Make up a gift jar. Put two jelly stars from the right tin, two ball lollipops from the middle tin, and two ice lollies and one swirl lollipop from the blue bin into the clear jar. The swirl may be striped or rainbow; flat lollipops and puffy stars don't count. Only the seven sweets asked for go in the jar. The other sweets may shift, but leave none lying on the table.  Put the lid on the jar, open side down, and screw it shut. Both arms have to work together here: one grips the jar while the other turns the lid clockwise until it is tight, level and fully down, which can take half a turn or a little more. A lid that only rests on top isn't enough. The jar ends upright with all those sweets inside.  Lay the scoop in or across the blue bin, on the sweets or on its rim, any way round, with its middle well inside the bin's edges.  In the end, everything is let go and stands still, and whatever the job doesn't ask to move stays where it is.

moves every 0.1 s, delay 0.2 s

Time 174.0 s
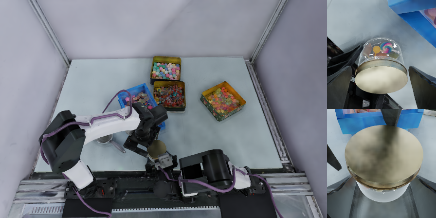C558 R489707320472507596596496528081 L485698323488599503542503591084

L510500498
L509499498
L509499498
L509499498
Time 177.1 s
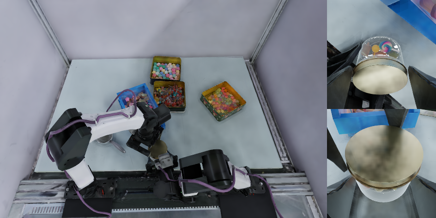C558 R490707321474506596596495526081 L487699324488599502546504588082

R498499499
R498499499 L499497503501500499490
R498499499 L499493505502500498490
R498499500 L500491506502501497490
R498499500 L502488507503501496490
R498499500 L502489507503500496490
L502489507503500496490
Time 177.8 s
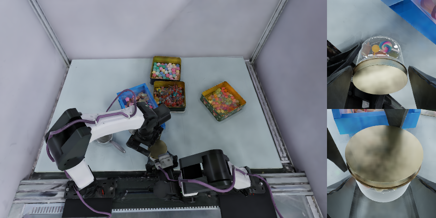C558 R490707321474506596596496526081 L487699324487599502546504589082

L502489507503500496490
L503490507503500496490
L503490507503500496490
L503490508503500496490
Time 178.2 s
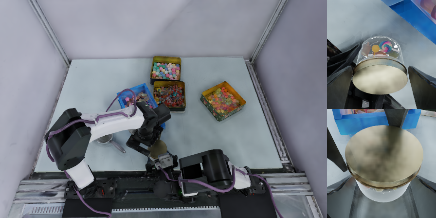C558 R490707321474506596596496526081 L487699324487599502546504589082

L503490507503500496490
L503490507503500495490
L503490508503500495490
L503491507503500495490
L502488507503500495490
L502485506503501496490
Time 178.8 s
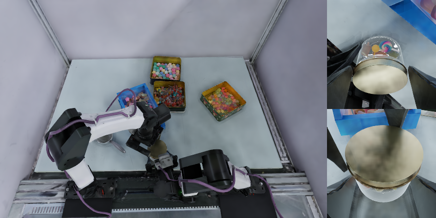C558 R490706321474506596596496526081 L487698324487599502546504589082

R500502499 L502484506503501496490
R500503499 L502483506504501496490
R500503499 L502484506504500496490
R500503500 L503484506504500496490
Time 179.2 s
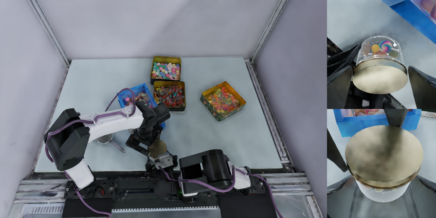C558 R489706321474506596596497526081 L487698324488599502546504589082

R501504500 L503484506504500496490
R501504500 L503484506504500496490
R501504499 L503484506504500496490
R501504499 L503484506504500496490
R501504499 L503485506503500497490
R502506500 L503487507503500497490
R504509500500499495490 L504491507503501497490
R505512500500499494490 L505494507503501497490
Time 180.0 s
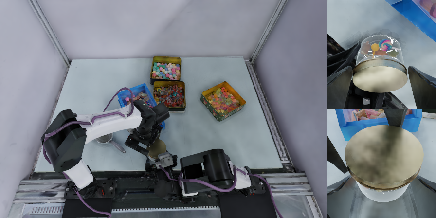C558 R488704320474505596596501526081 L486696323488599502546504589082

R506513500500499493490 L506495506503501497490
R506514500500499492490 L506497506503501497490
R506515500500499492490 L506498506503500498490
R506516500500498491490 L505498506503500498490
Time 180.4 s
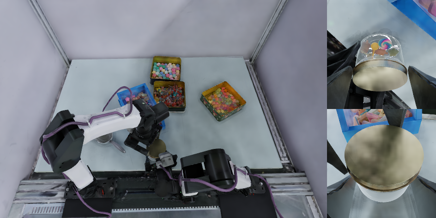C558 R488703321474504596596504526081 L486694323489599502547503588082

R506516500500498491490 L505498505503500498490
R506516499500498491490 L505499505503499498490
R506517499500498491490 L504500505
R506517499500498491490 L504500505
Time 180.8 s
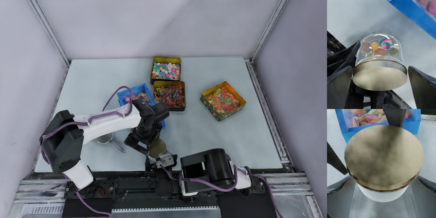C558 R488702321474504597597504525081 L487694323489599503547503588082

R506517499500498491490 L504500505
R506518498500498491490 L502505504501500497490
R506518498500498491490 L500510502500500495490
R505518498500497491490 L498515501499500494490
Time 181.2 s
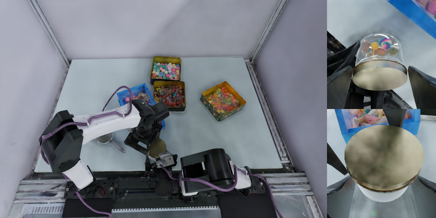C558 R488702321475504597597505525081 L487694323490599503548502588082

R504518497499497491490 L496520498498500493490
R504518497499497492490 L496520498498500495490
R503517497499497493490 L496518498
R502515497499497495490 L495516498
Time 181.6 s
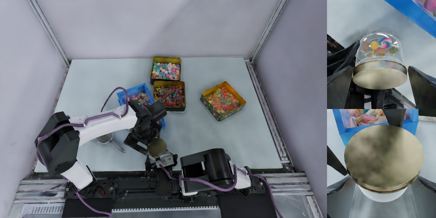C558 R489702321476504597597501524081 L487694324497600503549499587082

R501514496499496496490 L495515498
R501514496499496496490 L494515498499499502514
R501514496499496496490 L494515497
R501513496499496496490 L494514497
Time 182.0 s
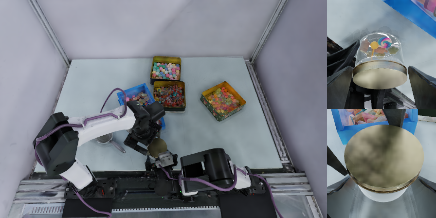C558 R489703322476504597597499524081 L488695324499600503549498587082

R500511496499496497490 L493512496498499504500
R500510496499496497490 L493511496497498505500
R499508496499497497490 L492509496497498505500
R500507496499497497490 L491508499497498505500
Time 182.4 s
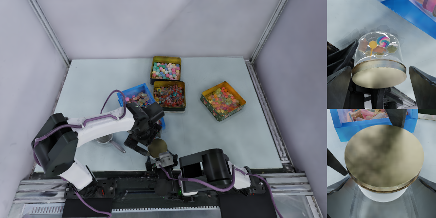C558 R489705322475505597597499525081 L488696324501600505550495587085

R501506496499498496490 L490508501497498504500
R501506497500498496490 L488507503497499504500
R502504497500499496490 L485505504498499504500
R502502498501499496490 L484503506499500504500
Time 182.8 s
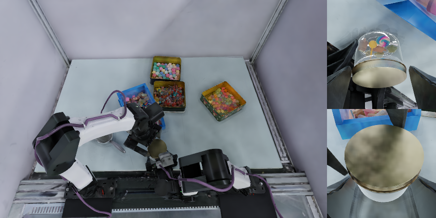C558 R489706321474506596596500526081 L488697324501600503549497587085

R503502498501500496490 L483503506500501504500
R503502498501500497490 L481498507502501505500
R504502499501501497490 L480492508503501505500
R505501499501501497490 L479478507506501506500
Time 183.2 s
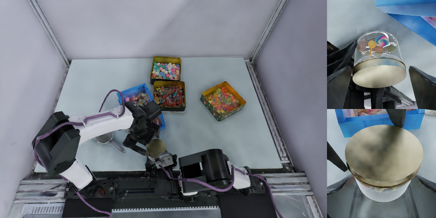C558 R488706321472506596596500528081 L487697324503600500547499588085

R505501499502502497490 L478463506508500506500
R506501499502502496490 L480465505508500506500
R506501499502502496490 L473471502512499507460
R507501501501503497490 L459487493513498510460
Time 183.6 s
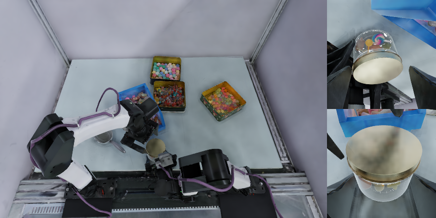C558 R488706320471507595596500529081 L486692327506600506547492588085

R508500504501504498514 L443502485515497514465
R509500505501504498500 L436509484517497515492
R508500505501504498500 L436512487519497515495
R506498505501504501500 L439514490520497515500
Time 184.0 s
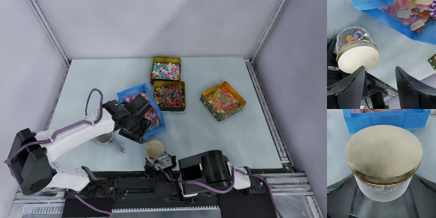C558 R487707319469507595595498531082 L482683331511596526541472587042

R505495503501503502500 L441515492520497515500
R506495500501503503500 L442515493520496515500
R507494497501502502500 L442515494521496515500
R507493495501501502500 L442516494521496515500
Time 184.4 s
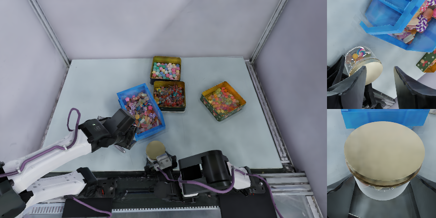C558 R488708319469508595595494532083 L470682331509586549536451579039

R507490491501499502500 L444520494520496516500
R507488488501498502500 L446523495519496517500
R506484485501496503500 L450529495513497519500
R504481485501496504500 L453533495508498520500
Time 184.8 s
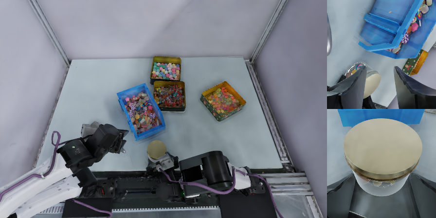C558 R490708318469508595595494531083 L460681331508572568529433568039

R502479486501497505500 L457533495503499520500
R499480490501499507500 L464531494500499519500
R500480491500499507500 L472531492496501519500
R503481492500499506500 L479532489494503518500
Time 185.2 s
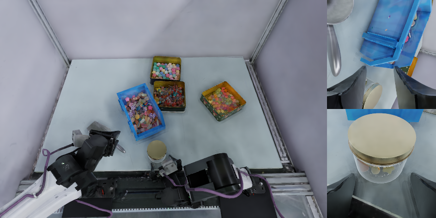C558 R493707313463508593592491538083 L450683333503557582526420555039

R505480492500499506500 L480533488493503517500
R503480492500499507500 L481532488493502515500
R503483493500499506500 L483533487492503514500
R504485494500499506500 L484533487491503514500
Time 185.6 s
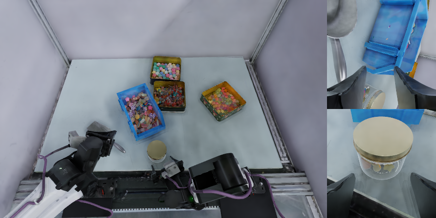C558 R494704311460508591591492541083 L446684334500554584528419552039

R503483494500499506500 L485534487491503514500
R501483495500500507500 L487533487490503514500
R499484496500500507500 L489532486490504514500
R498486498500501507500 L489530487490503514500
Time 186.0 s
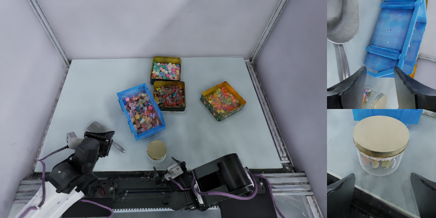C558 R496703309457508590590492544083 L444686334499552585528418550039

R498487499500502506500 L489528487490503513500
R498488499499502506500 L489529487489502513500
R498488499499502506500 L489529487489502513500
R498489499500502505500 L490528487489502512500
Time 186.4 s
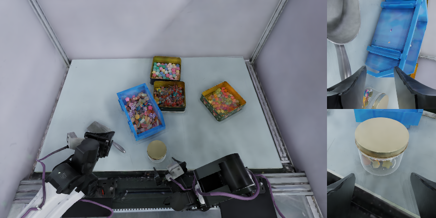C558 R496702308456507590589493544083 L444686334500552586529418549039

R499494499500501504500 L490525488490501511500
R499498500 L491519490492501508500
L493513492494500506500
L495508495497499503500
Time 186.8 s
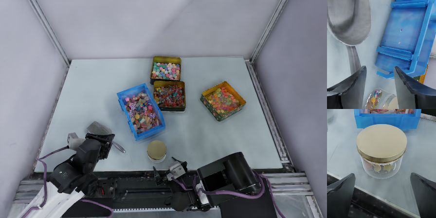C558 R495699308457506590590497543083 L443691332498556583536423553039

R500503500 L498504497
R500503500 L498501500
R500503500 L499498501
L499497502
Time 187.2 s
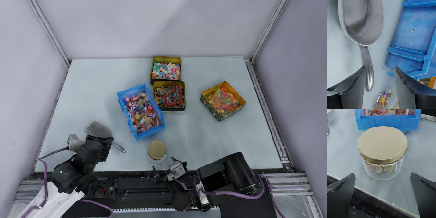C558 R495698308457505590590499543083 L441694330495560580539428557039

L500497502
L500497502
L501497501
L501498501
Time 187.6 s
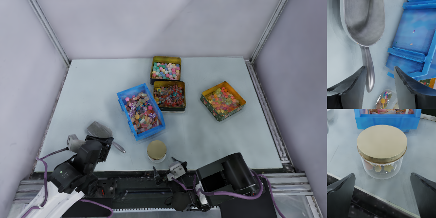C558 R495699308457505590590498543083 L441694330495560580539428557039

L501498501
L500498501
hold
hold
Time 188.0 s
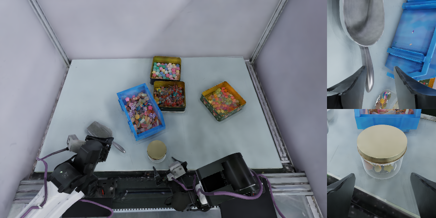C558 R495699308457505590590498543083 L441694330494560580538427557039

hold
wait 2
L501501501497501503500
L501503501494501505500
L502505503490501509500
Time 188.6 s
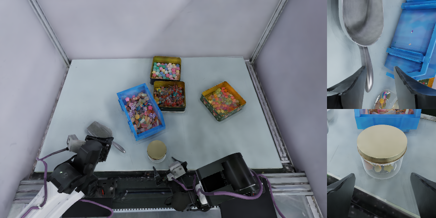C558 R495699308457505590590498543083 L441694330495559580538427557039

L502503505487501511500
L504498508487500511500
L505496510487500511500
L505497510487500511500
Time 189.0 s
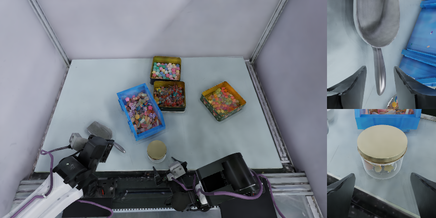C558 R495699308457505590590498543083 L440699329487570571546441566039

L504499510486500512500
L503500510486500513500
L502501510486499514500
L501501508486499514500
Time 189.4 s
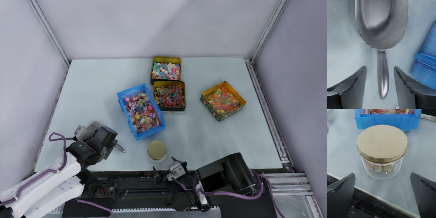C558 R495699308457505590590498543083 L440701329479578559553459574039

L499501506486499514500
L497504503487499514500
L496506502489500513500
L495507500491500511500
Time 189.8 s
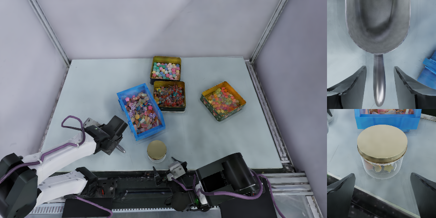C558 R495699308457505590590497543083 L442704332468584543557481580039

L495504499493499509500
L495499500496499507500
L495496500498499505500
L495495499499499504500
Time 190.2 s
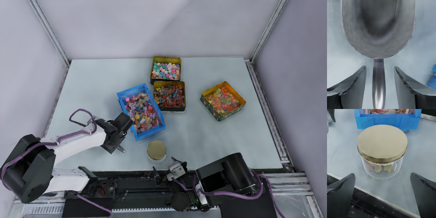C558 R495699308457505590590497543083 L441708332461585535558493581039

L495495499499499504500
L495495499499499504500
L495495499499499504500
L496496500500500503461
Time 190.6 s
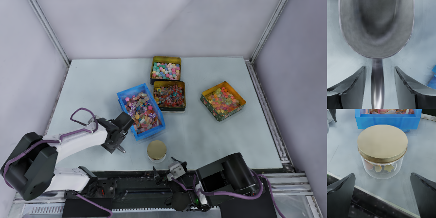C558 R495699308457505590590498543083 L442708332461585534558494581039

L496498499500500503461
L497499499500500502475
L498499499500500501485
L500499500500500500485
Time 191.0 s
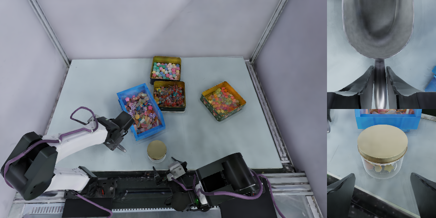C558 R495699308457505590590498543083 L441707332459585534558496581016

L501499501501500500484
L501499502
L501499502
L500496501504500497490
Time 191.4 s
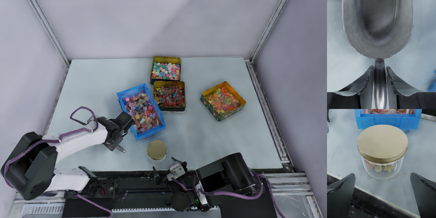C558 R495699308457505590590498543083 L440707332458584533558497581017

L500493501507499495490
L498486499512499491490
L494483496515499488490
L492483494517499486490
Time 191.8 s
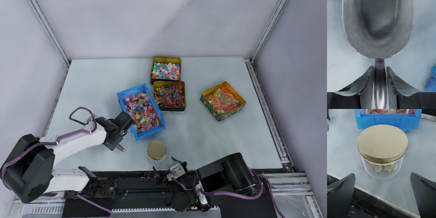C558 R495699308457505590590498543083 L441705332460584536558493581017

L493482495519499485490
L494483496519499485490
L494484497518499486490
L494483497512499490490
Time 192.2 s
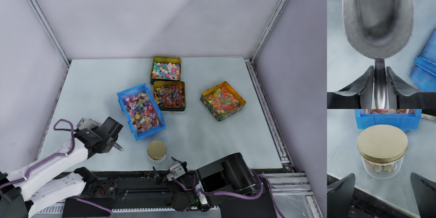C558 R495699308457505590590497543083 L440697332472580553555468577017

L495482497505499495490
L497481497494501504490
L499473498486502510490
L501466501483502513490
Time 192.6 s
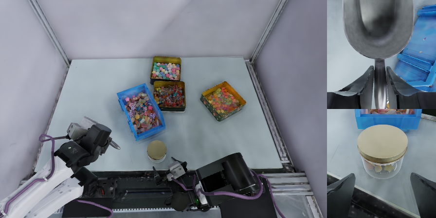C558 R495699308457505590590498543083 L438690331478574564549451572017

L500468500480502515490
L499475496478502516490
L499478494478502516490
L509480499481506515490
